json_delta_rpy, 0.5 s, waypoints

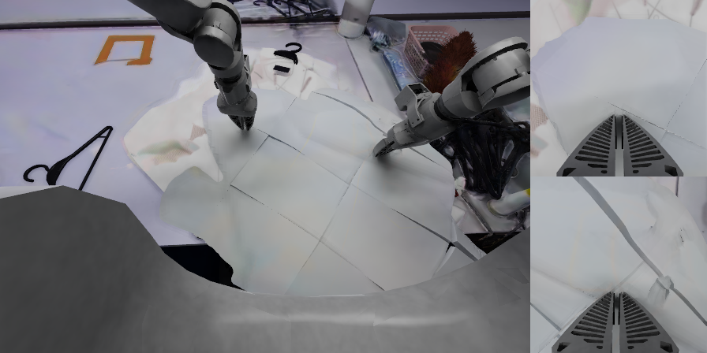R 284 -318 125, 27 5 -96, 21 -98 0, 7. L 382 95 138, 27 -4 -96, -16 -99 0, 9. Base. Head 0 60. Camera -112 26 653, 51 1 -86, 0 -100 -1

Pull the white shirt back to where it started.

{"right": {"position": {"x": 8.0, "y": 7.7, "z": -3.0}, "rotation": {"roll": -0.1, "pitch": -0.4, "yaw": 0.0}}, "left": {"position": {"x": 1.9, "y": 8.2, "z": -4.5}, "rotation": {"roll": 0.0, "pitch": 0.1, "yaw": 0.0}}, "head": {"pan": 0.0, "tilt": -0.1}}
